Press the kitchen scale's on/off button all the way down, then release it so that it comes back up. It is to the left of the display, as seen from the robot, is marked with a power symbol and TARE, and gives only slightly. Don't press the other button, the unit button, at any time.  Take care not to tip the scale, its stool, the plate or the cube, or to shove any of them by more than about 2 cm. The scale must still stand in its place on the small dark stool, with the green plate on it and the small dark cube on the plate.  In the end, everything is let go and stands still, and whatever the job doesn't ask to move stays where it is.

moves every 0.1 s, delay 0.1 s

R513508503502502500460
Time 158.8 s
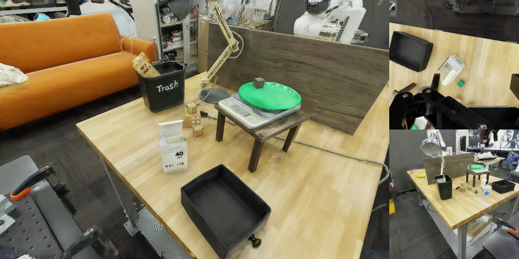C538 R448511353511595471421526555088e380428270

R525515506503504501460
R537522508505506501460
R534521507504506501460
R537522508504506501460
R538522511504506501460
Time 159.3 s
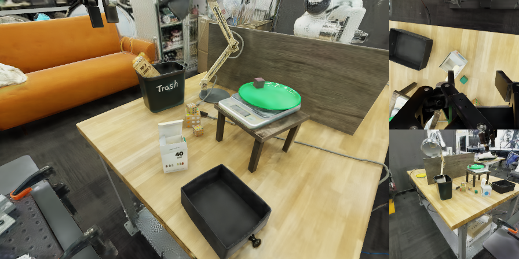C538 R456516354508596474423523560051e383427273

R542522513505506500460
R536516512504505500463
R538516513505506500472
R540517514505506500482
R545519515506507501491
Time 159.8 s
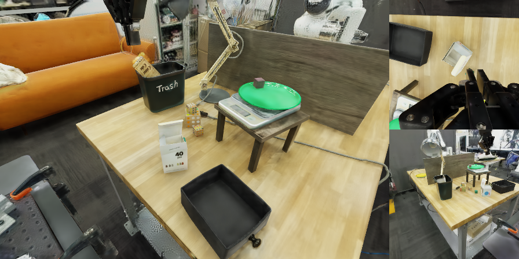C538 R468525356506597478427520566004e391427280

R537516513505506501500
R538517514505506501500
R539518516505506502500
R543520517506507502500
R537516514505506502500
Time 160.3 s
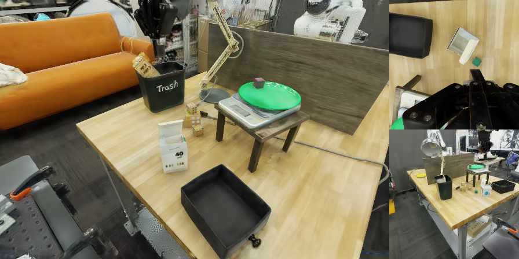C538 R481532358504598482432516572000e399428286

R539518514506506501500
R540519515506506501500
R544521516507506501500
R537517514505505502500
R539518514505505502500
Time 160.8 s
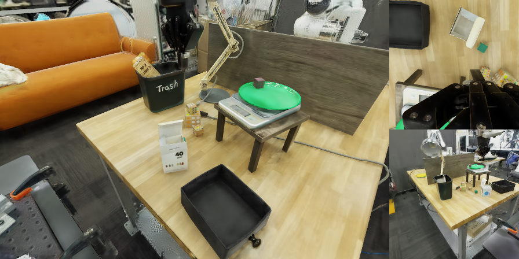C538 R493540361502599488439511578000e408431293

R542519516506505502500
R545520516507505501500
R540517514506504501500
R537516513505503501500
R532513513505502501500
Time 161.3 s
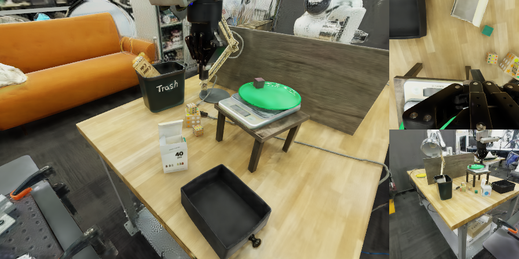C538 R505547364500600493445506583000e418436298

R530510512505502501500
R527509511504502500500
R524507509504501500500
R521505509503501500500
R518504508503500500500
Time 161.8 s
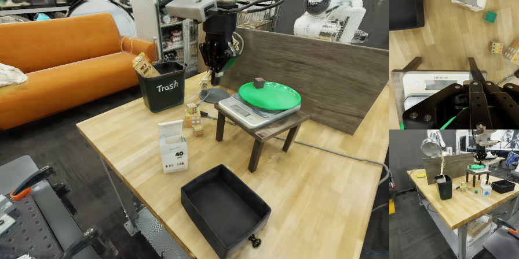C538 R513552366499600495448503585000e424440302

R517503508503500500500
R517503507503500500500
R517503507504500500500
R515503506503500500500
R513501505
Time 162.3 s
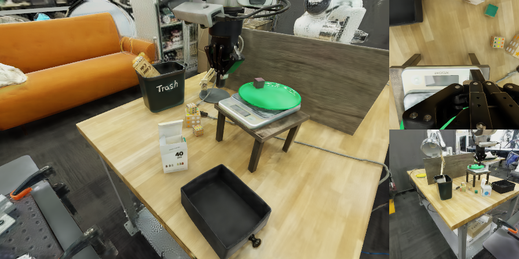C538 R516554367498600497450502586000e427442303

R510500505
R509499505
R508498505
R508498504
R507498503
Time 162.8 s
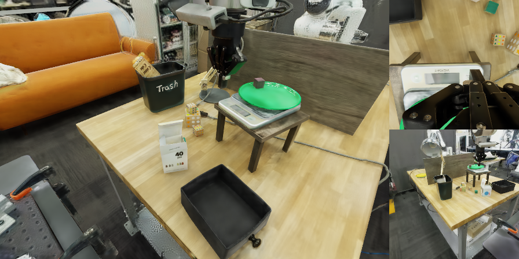C538 R518554367498600497450501587000e428442304

R505500502
R503500501
hold
hold
hold
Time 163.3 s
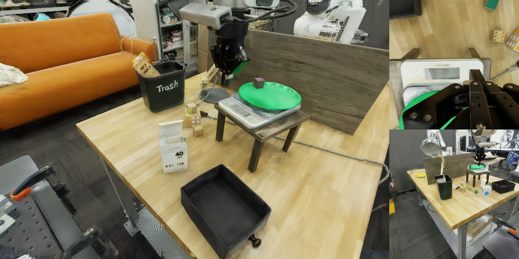C538 R519554368499600499449500586000e429443304

hold
R503508504
R508516507
R510528509
R510535509
R508535508
R505530506
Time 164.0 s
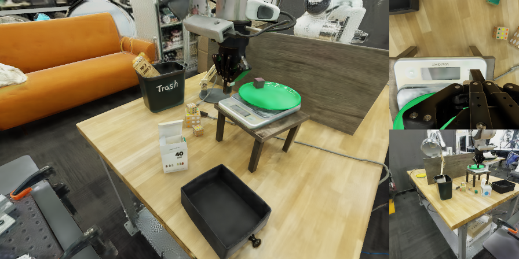C538 R522561370499600499449500586000e432446306

R503524504
R501518503
R500513503
R500510502
R500513502
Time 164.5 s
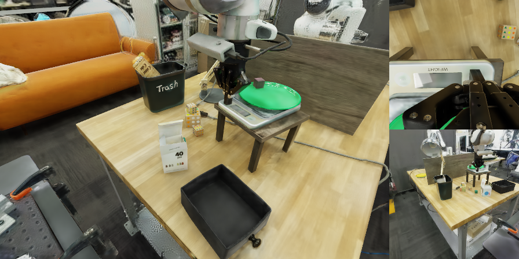C538 R523569370499600499449501586000e435450309

R499516502
R499518502
R499521502
R499521501
R498521501
R498521501
R498521501
R498521501
R498521501
R498521501
R498521501
R498501501
R498481501
R492458497500500501540
R484438492500500501540
R481445489499500502540
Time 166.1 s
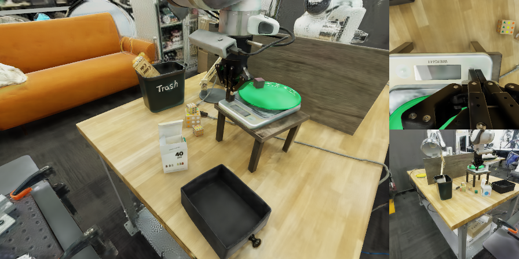C538 R524565372500600500449500586007e435449308

R480459489499500502540
R482480489499500503540
R483495490498500503540
R484501490498500503540
R485500491498500503540
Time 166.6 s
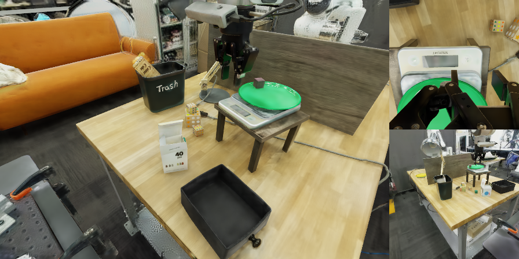C538 R523553371501600501449500586052e430444305

R488497493498500502531
R491494495499500501522
R494494497500500500513
R497496499500500500505
hold
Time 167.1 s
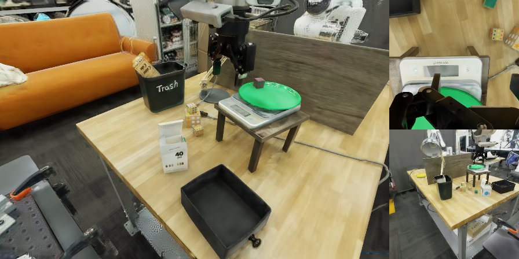C538 R520553369498600499449500586088e429443304

hold
R502502501
R502502501
R502502501
R502502501
R503502501
R503502501
R502502501
R502502501
R502502501
R502501501
R503501501
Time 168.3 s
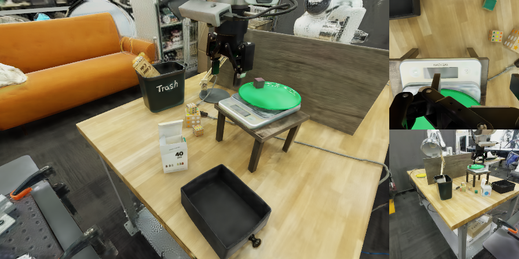C538 R519553369498600499449500586088e428443304

R503500501
R503499502
R503499502
R503499502
R502500501
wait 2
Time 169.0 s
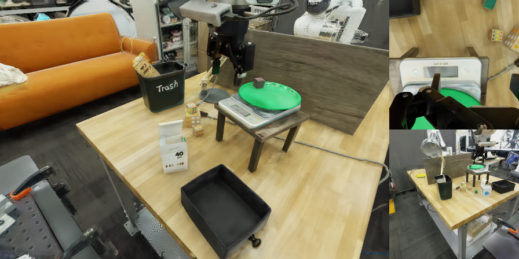C538 R519553369498600499449500586088e429443304

hold
hold
hold
hold
hold
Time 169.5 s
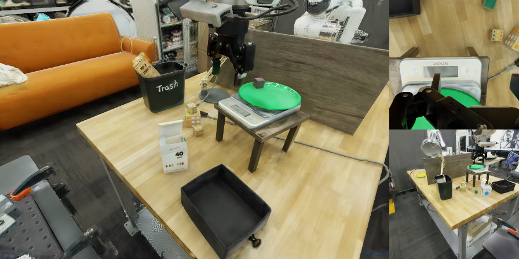C538 R519553369498600499449500586088e429443304

hold
hold
hold
hold
hold
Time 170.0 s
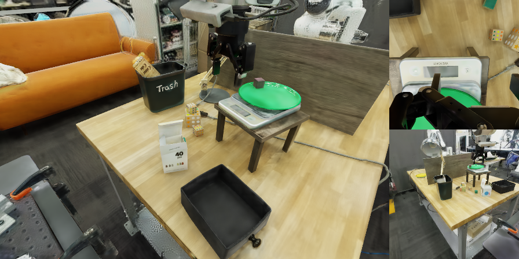C538 R520553369498600499449500586088e429443304

done
